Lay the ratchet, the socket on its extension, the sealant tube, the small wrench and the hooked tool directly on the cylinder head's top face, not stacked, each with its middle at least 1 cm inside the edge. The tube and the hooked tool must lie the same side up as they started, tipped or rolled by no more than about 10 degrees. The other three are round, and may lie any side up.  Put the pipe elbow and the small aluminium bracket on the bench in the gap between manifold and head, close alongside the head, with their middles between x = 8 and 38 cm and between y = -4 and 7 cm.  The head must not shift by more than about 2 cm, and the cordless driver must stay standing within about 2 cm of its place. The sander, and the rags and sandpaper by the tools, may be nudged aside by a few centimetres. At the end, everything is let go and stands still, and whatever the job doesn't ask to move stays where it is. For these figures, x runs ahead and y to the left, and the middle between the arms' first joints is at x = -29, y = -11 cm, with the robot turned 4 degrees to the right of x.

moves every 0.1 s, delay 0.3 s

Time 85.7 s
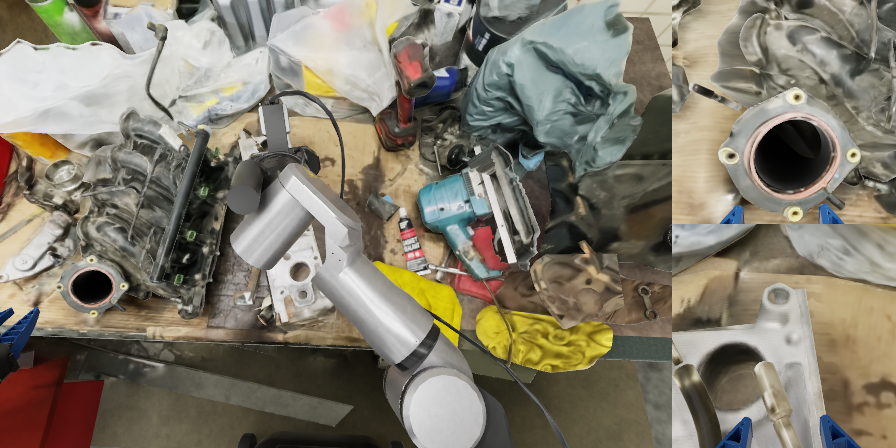C569 R473648343484568572598502520030e525607243 L395623266498570571600499503030e368606170

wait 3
R500489498
R501478496
R507466493
R514462490
R511475494
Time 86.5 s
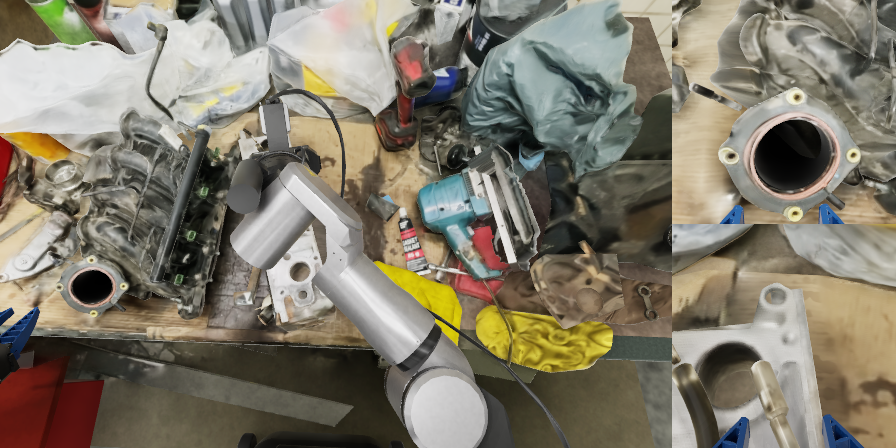C569 R474644343485568572598501519031e527605243 L395623266498570571600499503030e368606170

R502490498
R498500498
R498500499
hold
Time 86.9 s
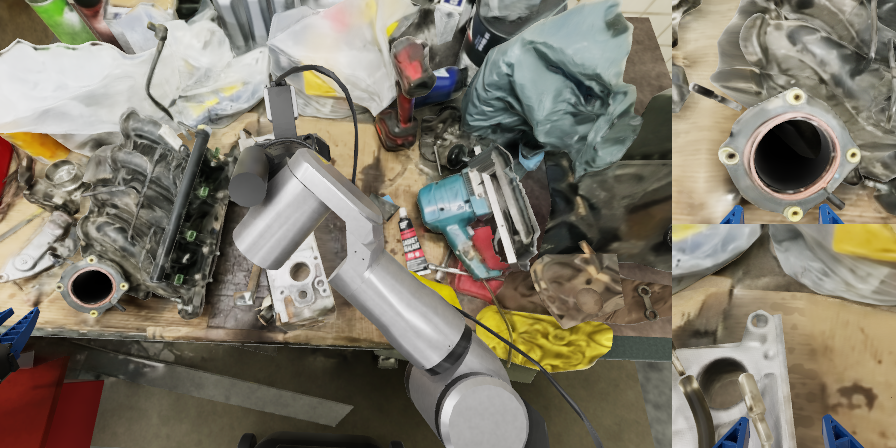C569 R478635341485567572598501520031e531600243 L395623266498570571600499503030e368606170

hold
hold
hold
hold
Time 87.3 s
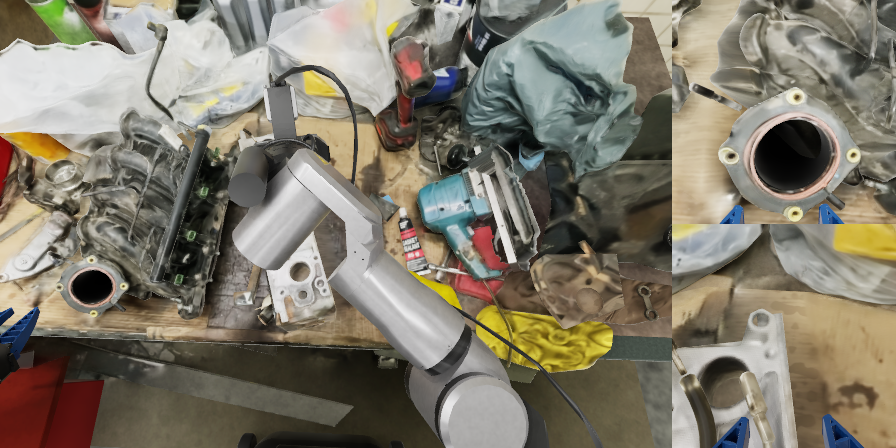C569 R477635340484568572598502519031e531600243 L395623266498570571600499503030e368606170

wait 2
R503501499500499498500e503500500
R511503498500496494500e509499502
R523507497500493488500e518498503
R536514496499490482500e526498503
R546521491498487477500e533498503
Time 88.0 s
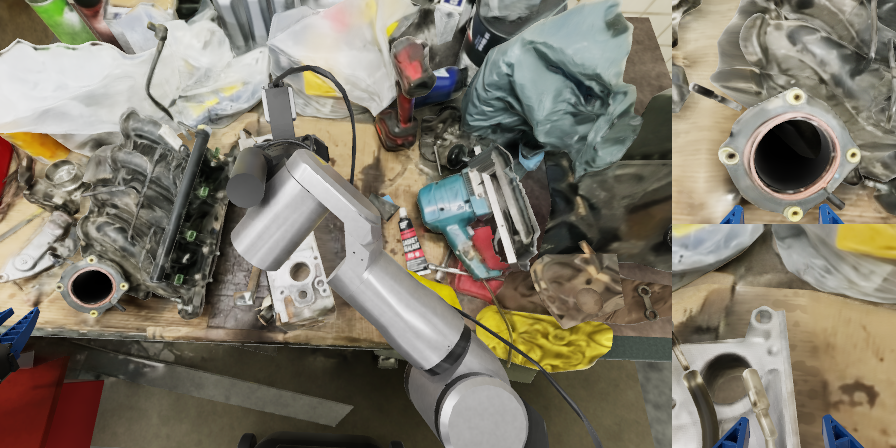C569 R478635340485568572598500522031e532600244 L395623266498570571600499503030e368606170

R556527486496485473500e539498501
R564534480493483470500e542499499
R570539474490482469500e544499496
R574543466487481470500e546499493
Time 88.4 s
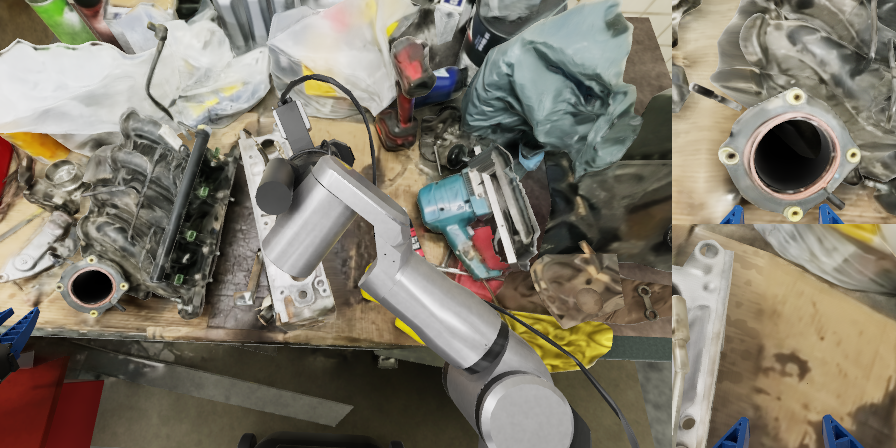C569 R495642335494574567586469541031e545599244 L395623266498570571600499503030e368606170

R575545459485481471500e546500490
R574544454483482473500e543501487
R568541451482483477500e539501486
R559536452483485481500e534501485
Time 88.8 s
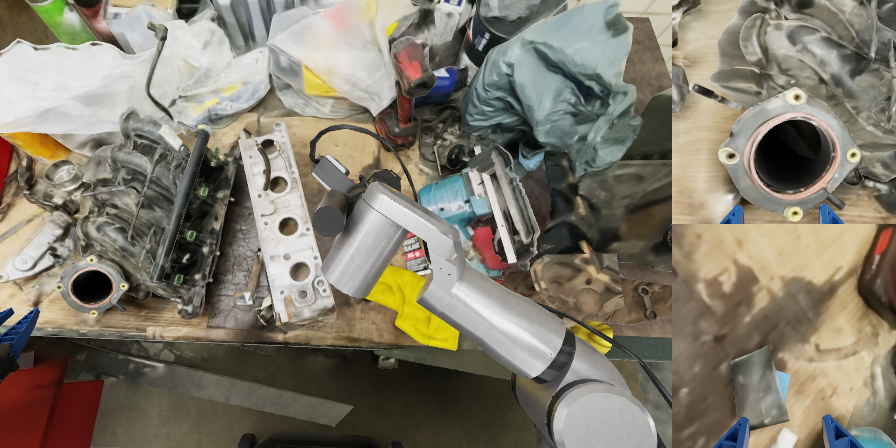C569 R523658322511583554551448569031e562598241 L395623266498570571600499503030e368606170

R549530456484488485500e528501486
R537522464487491489500e520501489
R523513478493495494500e513500492
R510506490497498498500e506500496
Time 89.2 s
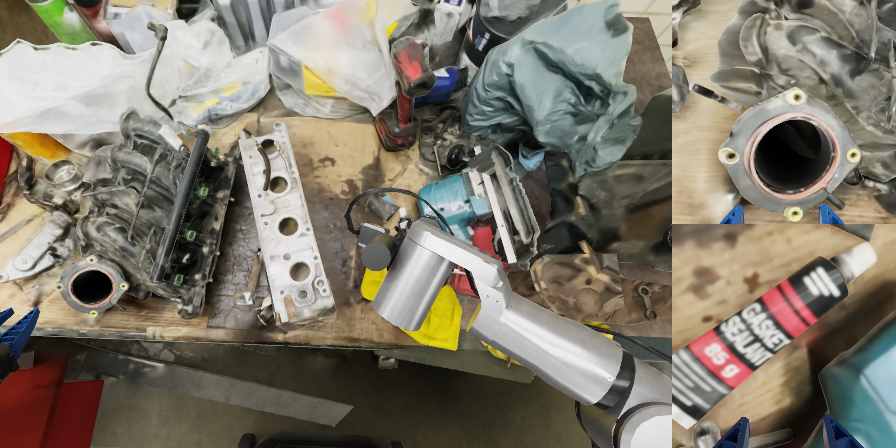C569 R547673303525589537518458589031e575598236 L395623266498570571600499503030e368606170

R503502497
hold
hold
hold
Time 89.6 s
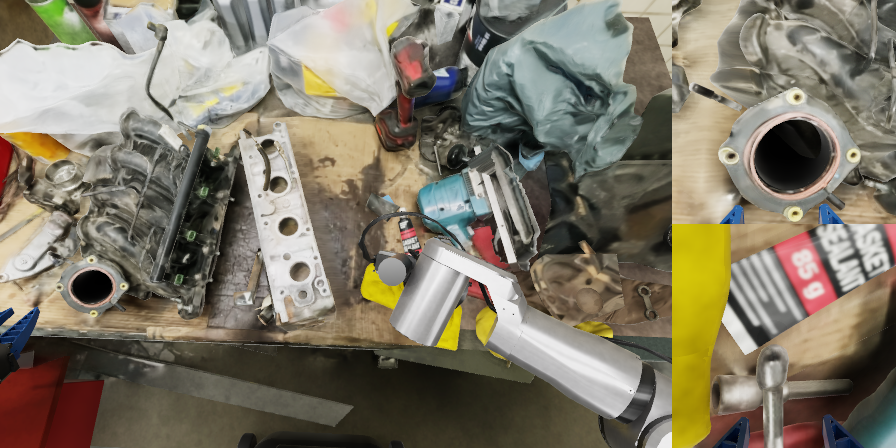C569 R552675297528590532512463592031e580598234 L395623266498570571600499503030e368606170

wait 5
R500502500
R499504501
R498504501
R498504501
R498503502
R499503502
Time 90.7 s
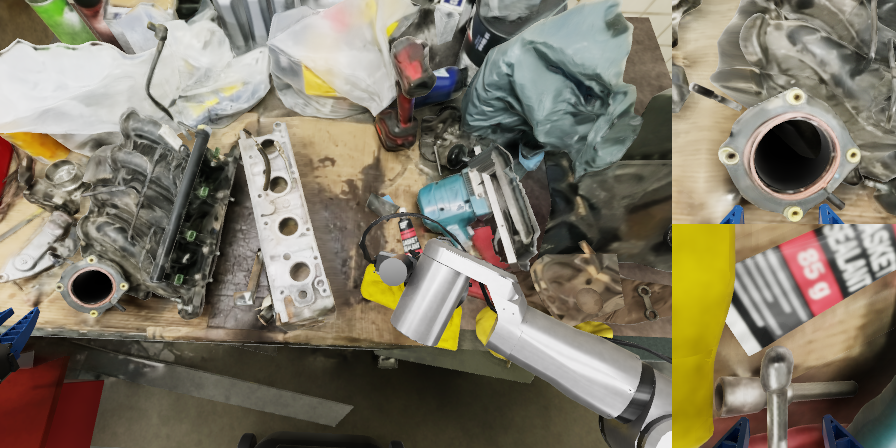C569 R552677297528590532511464593031e580599234 L395623266498570571600499503030e368606170

R499503502
R500504501
R499504501
R499503501
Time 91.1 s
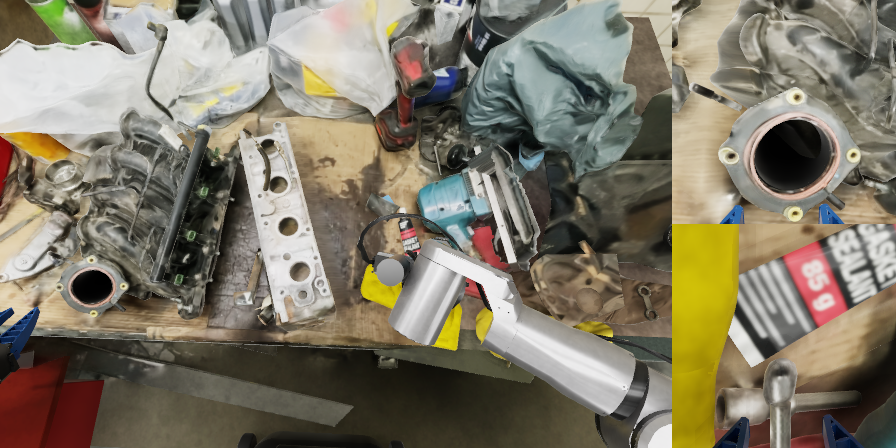C569 R552678297528590532511464593031e579599235 L395623266498570571600499503030e368606170

R499503501
R500504502
R500505502
R500504501
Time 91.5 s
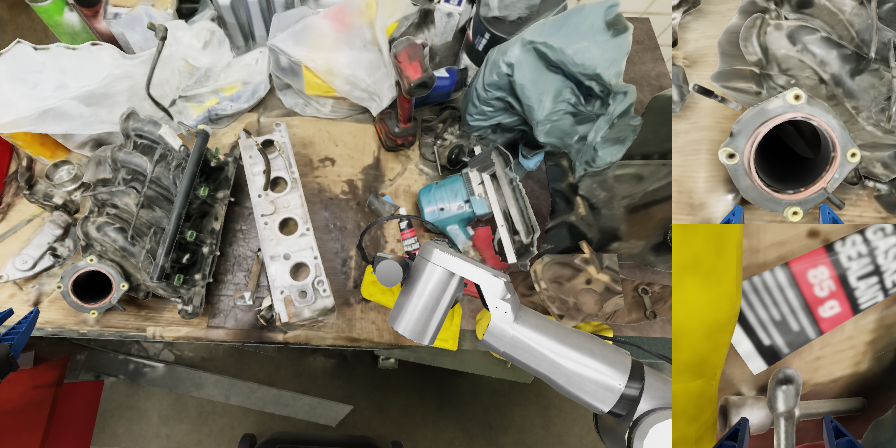C569 R552679297528590532511464593031e579600235 L395623266498570571600499503030e368606170

R500503501
hold
hold
hold
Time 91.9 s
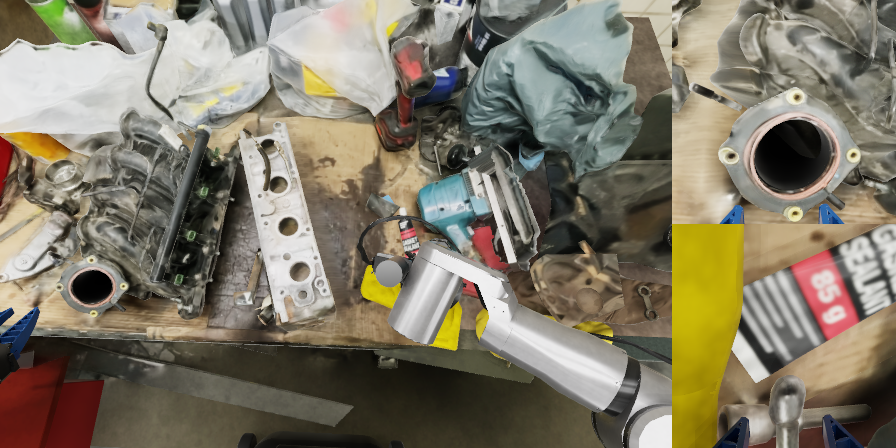C569 R552681298528590532512464592031e579601235 L395623266498570571600499503030e368606170

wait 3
R500501500500500500468
R500501500500500500468
R500499500500500500482
R500499500500500500486
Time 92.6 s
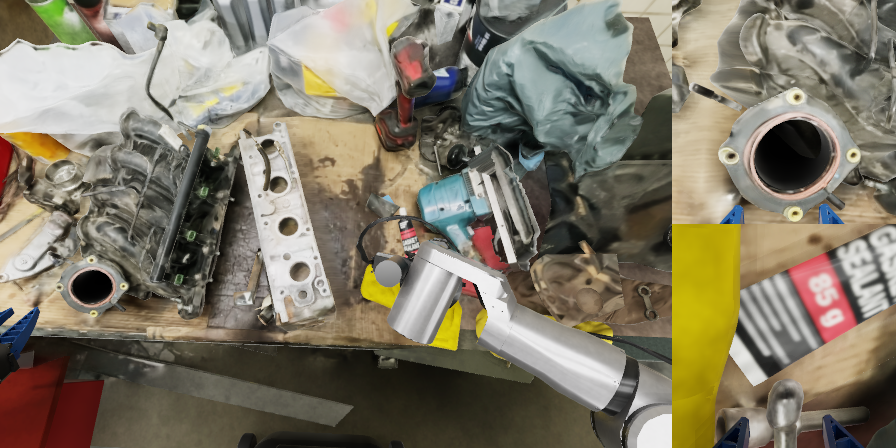C569 R552681298528590532512464592018e579601235 L395623266498570571600499503030e368606170

R500499500500500500486
R500499500500500500486
R500498500
R500497500
R500497500
R500498501
hold
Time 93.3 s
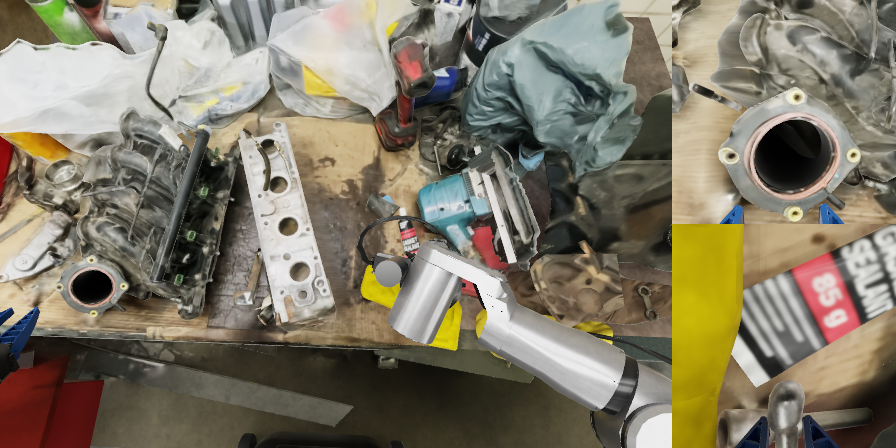C569 R552681298528590532512464593015e579601235 L395623266498570571600499503030e368606170

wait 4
R494498502501500502490
R489497503501500503490
R489497503501500503490
R484496504502499504490
R479496505502499505490
R481497504502499505490
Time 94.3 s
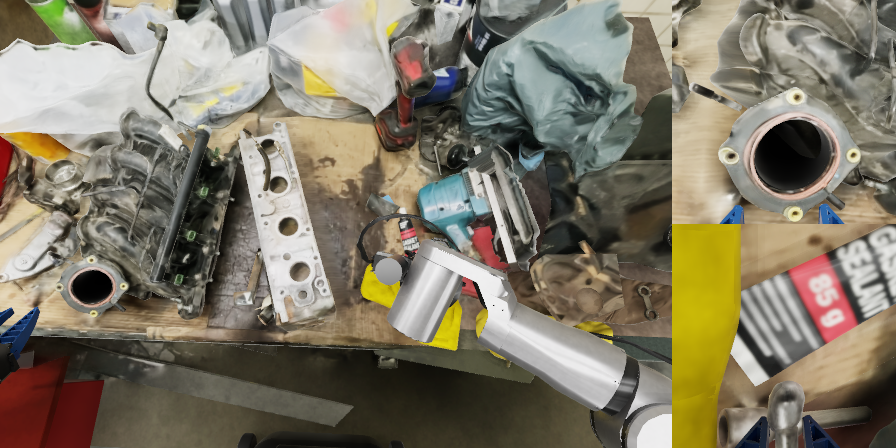C569 R551681298528591531513464592015e578601236 L395623266498570571600499503030e368606170

R481496504502499505490
R480496504502498505490
R480496504501498505490
R480495505501498506490
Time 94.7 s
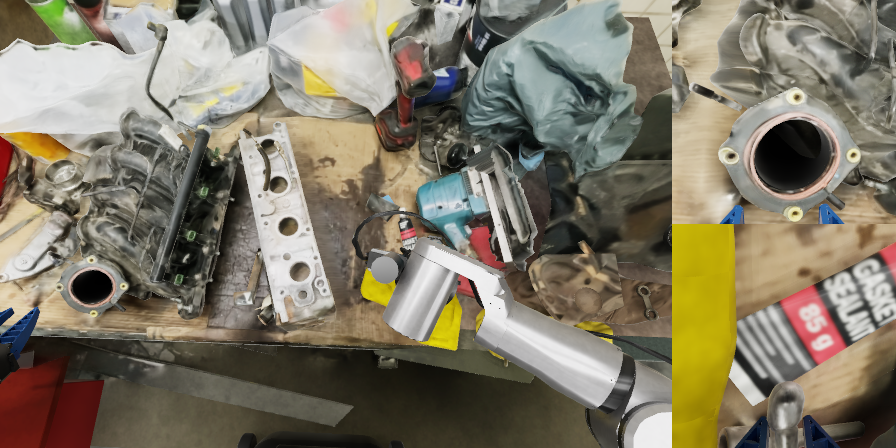C569 R548680299525591532515463592015e577601236 L395623266498570571600499503030e368606170

R478494505502499506490
R479494505503498506490
R479494505502498506490
R479493505502499506490
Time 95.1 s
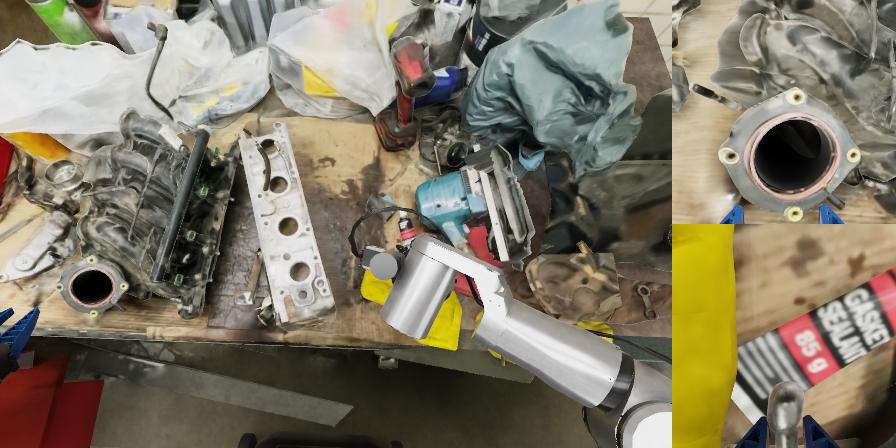C569 R543679300520592533517464592015e577601236 L395623266498570571600499503030e368606170

R480494504502499505490
R476488505502498505490
R472483506502498505490
R467473504502498505490
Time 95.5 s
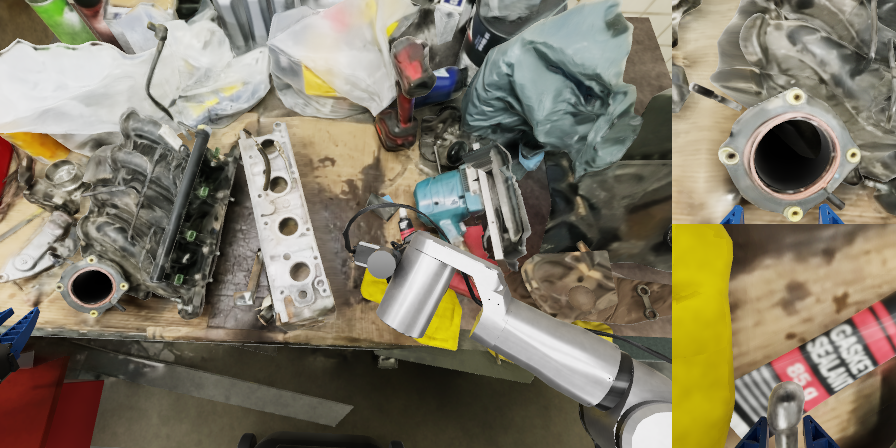C569 R538677301516593534519463591015e575600237 L395623266498570571600499503030e368606170

R467468501502498504490
R466459496502499503490
R470457490
R469454488
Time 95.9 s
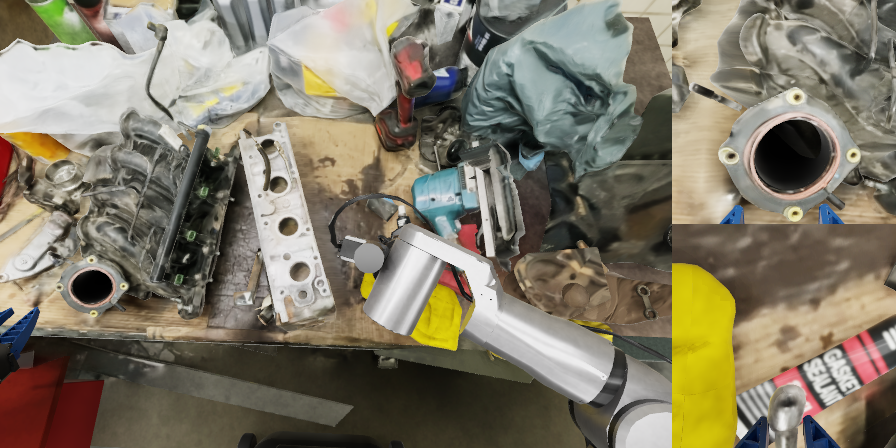C569 R528668301511593535519463591015e571597238 L395623266498570571600499503030e368606170

R469455486
R469455486
R469455486
R481474492e485493500
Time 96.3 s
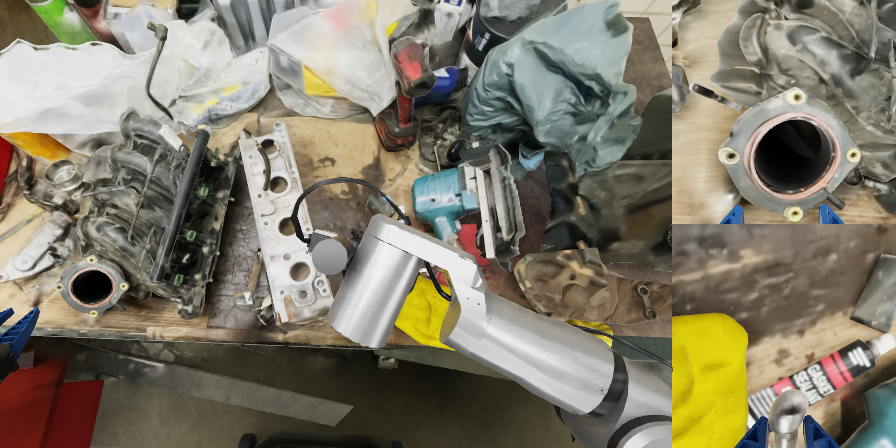C569 R517651297511593535520463591015e563589238 L395623266498570571600499503030e368606170

R492492498e496502502
R499503499
R499503499
R499503499
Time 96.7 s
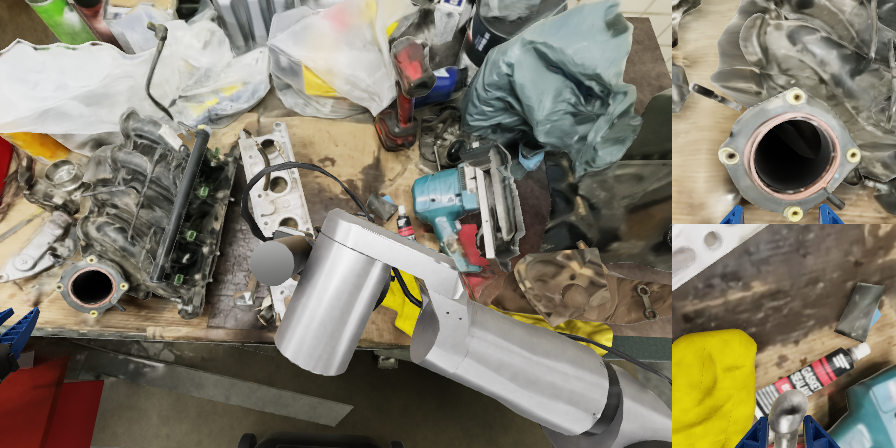C569 R510639293510593536520462591015e557584237 L395623266498570571600499503030e368606170

R499503500
R499502500
hold
hold
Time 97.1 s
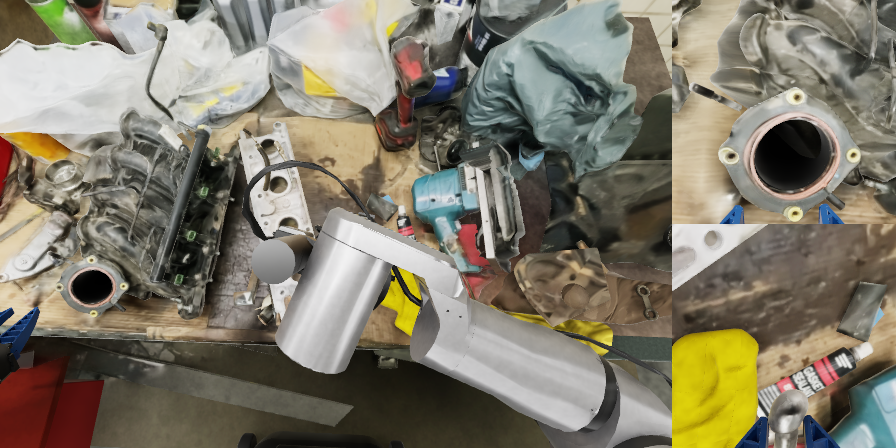C569 R510639293510593536520463591015e557585237 L395623266498570571600499503030e368606170

hold
R489502496500496499490e495501502
R463507486500486497490e480505506
R434512471499475495490e464510509
R420516459499470495490e455513509
R427516457499473497490e458514506
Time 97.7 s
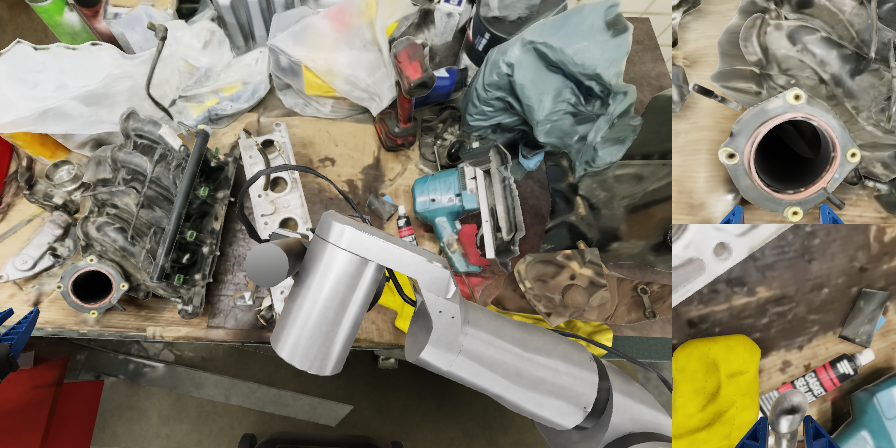C569 R503640291509592537512462592015e552586239 L395623266498570571600499503030e368606170

R452511468499481498490e471510503
R480504485499492499490e488505501
R496500496
hold
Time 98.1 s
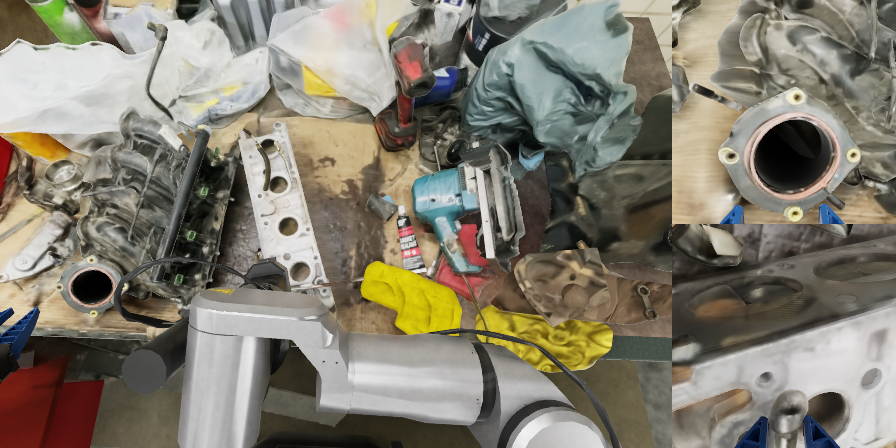C569 R476646277500593538477463590015e539590241 L395623266498570571600499503030e368606170

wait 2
R500502500
R500503500
R499504500
R499505500
R499506500
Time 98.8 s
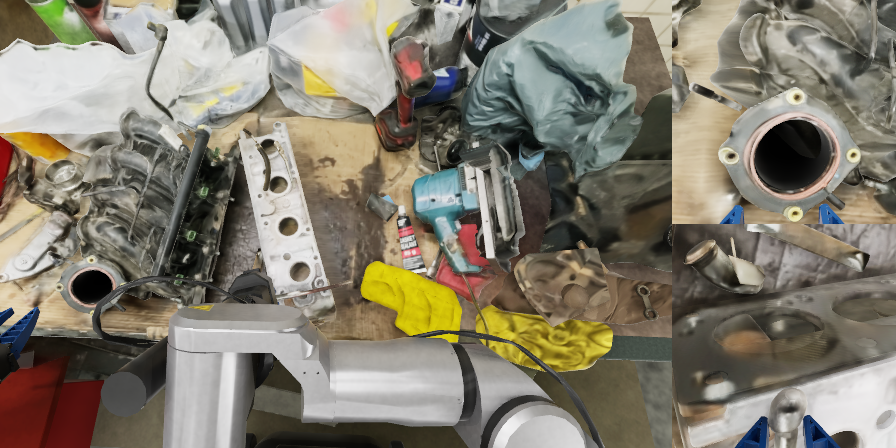C569 R475647276500593537476464590015e537591241 L395623266498570571600499503030e368606170

R499505499
R499506499
R499506499
R499504499
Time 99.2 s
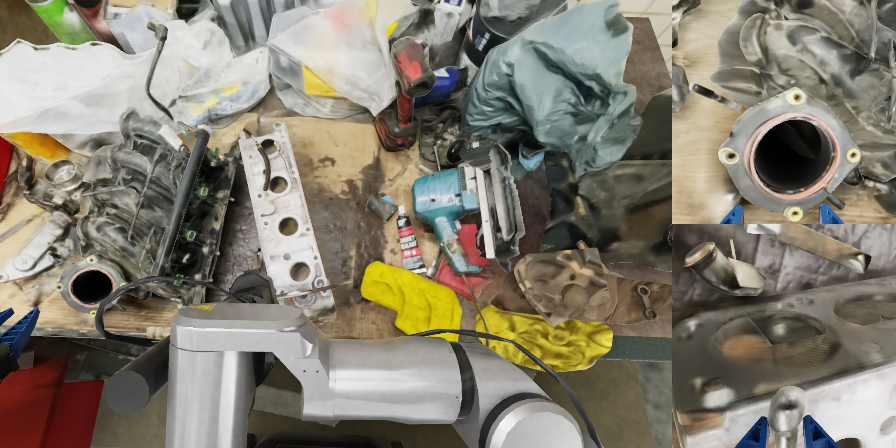C569 R475648276500593537476464590015e537592242 L395623266498570571600499503030e368606170

R500502499
hold
hold
hold
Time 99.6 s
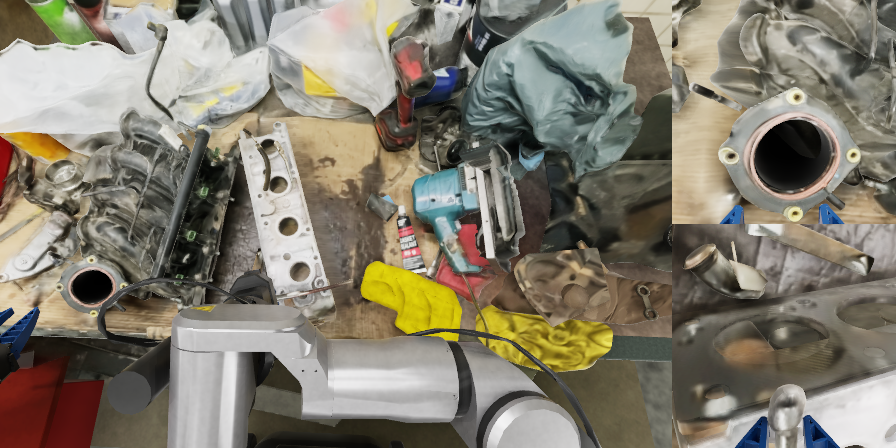C569 R475649276500593537476464590015e537593242 L395623266498570571600499503030e368606170

R500501499500500500514
R500501499500500500511
R500500500500500500509
hold
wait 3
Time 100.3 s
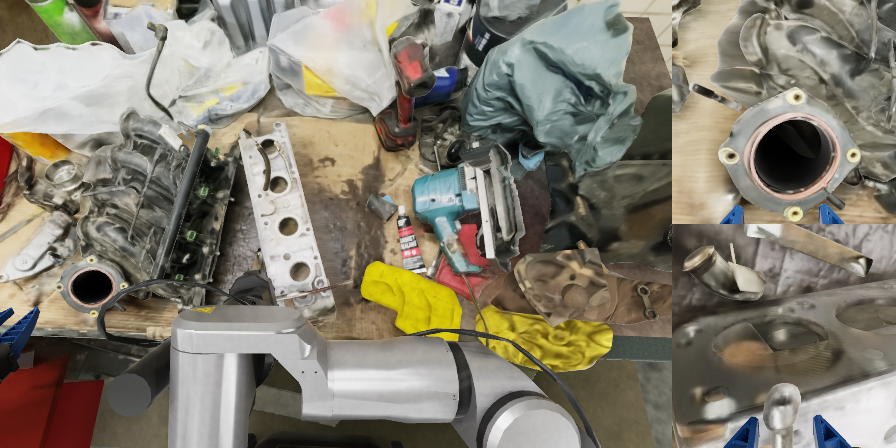C569 R474649276499593538476463590024e537592242 L395623266498570571600499503030e368606170

hold
R501488498
R502475497
R512465507501507505500
R523464516501514509500
R518477513501510506500
R506491504501503502500
hold
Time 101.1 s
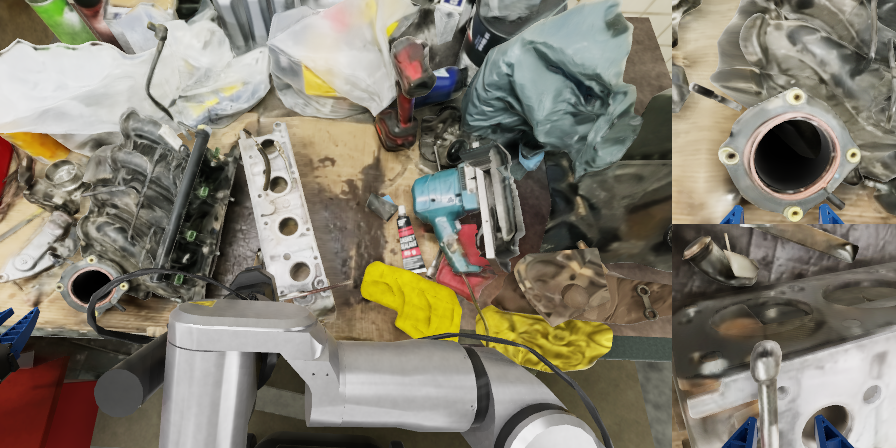C569 R479638278498593537486463592025e539589240 L395623266498570571600499503030e368606170

R500498500
R500498501
R500498501
hold
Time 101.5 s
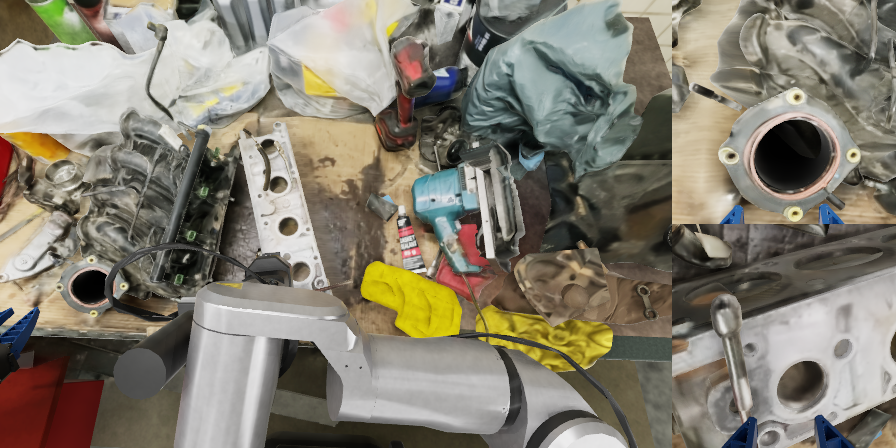C569 R481636279497593538489462592025e543588240 L395623266498570571600499503030e368606170

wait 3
R503500503500502501500e504501501
R509503511500508506500e513505503
R519508521500516511500e527511505
R530513528500522515500e538517505
R539517532501527518500e546521503
R547520533501530519500e551523498
R553523531500531519500e552523493
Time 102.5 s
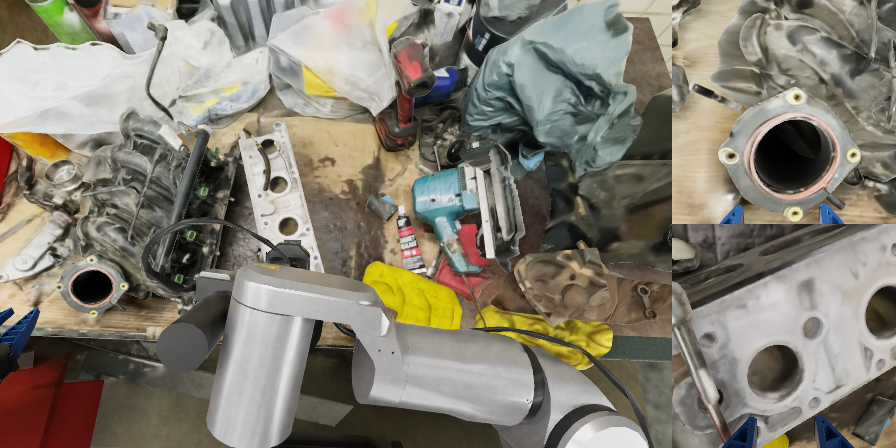C569 R487638287492591540514461591025e552591241 L395623266498570571600499503030e368606170

R555523527500530518500e550523489
R553522521501528515500e545520486
R546520514501523513500e537516485
R536517509501517509500e528512486
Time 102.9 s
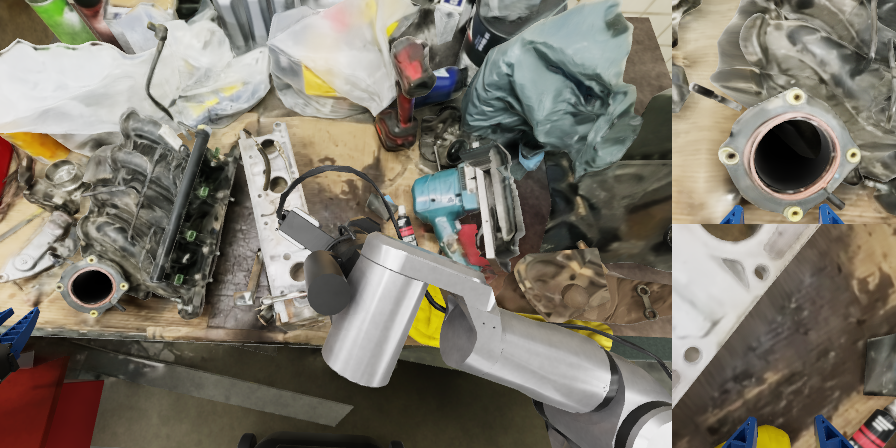C569 R508645300487587547562470573025e571599239 L395623266498570571600499503030e368606170

R523511504500511505500e517507491
R508506500499504502500e507503496
R501502500
hold
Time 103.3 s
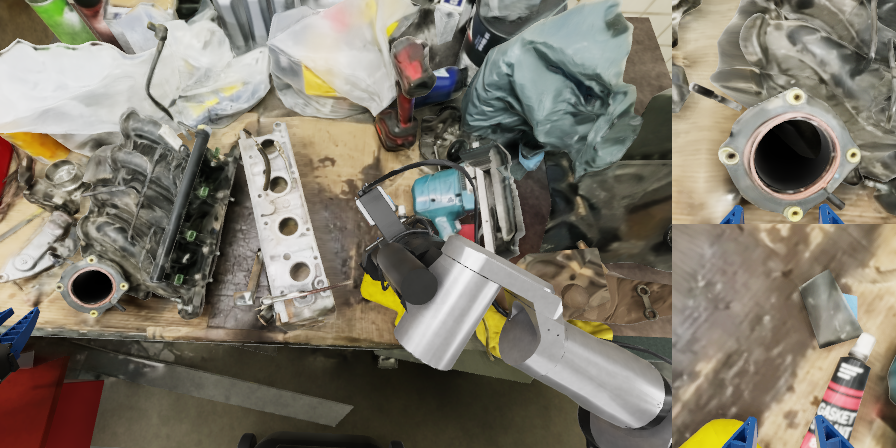C569 R522651304488584552582478554025e582604234 L395623266498570571600499503030e368606170

hold
hold
hold
hold
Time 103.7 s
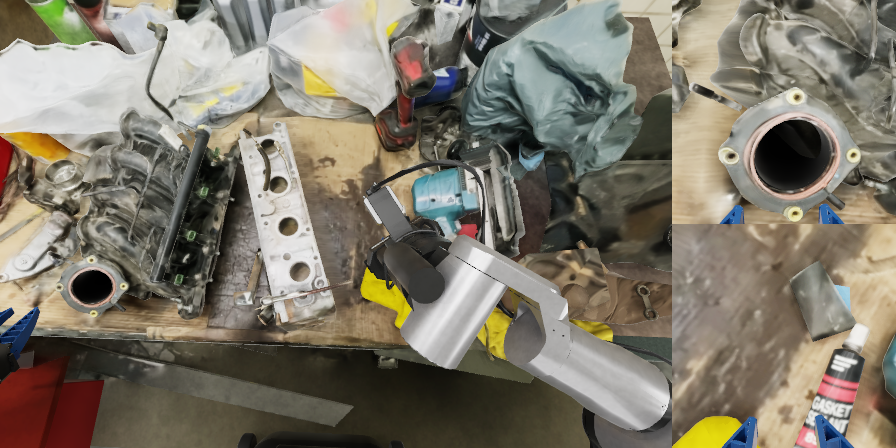C569 R523652304488585552583480552025e584606233 L395623266498570571600499503030e368606170

hold
R504509503500503502500e504505498
R513528512500510507500e510516496
R527552519499518512500e517527492
R536567517498522513500e520533488
R537565511498520511500e519530487
R526546503498513507500e513520489
R513522499499506503500e506509494
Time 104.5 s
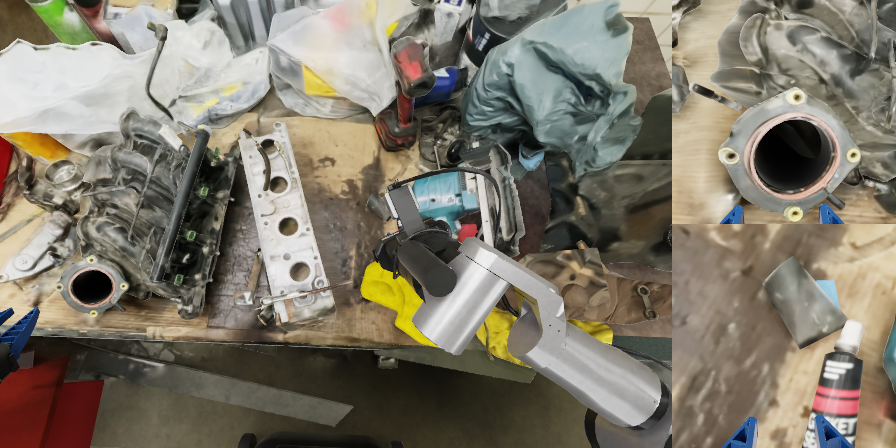C569 R531668312487582556594493532025e588612231 L395623266498570571600499503030e368606170

R503505500
hold
hold
hold
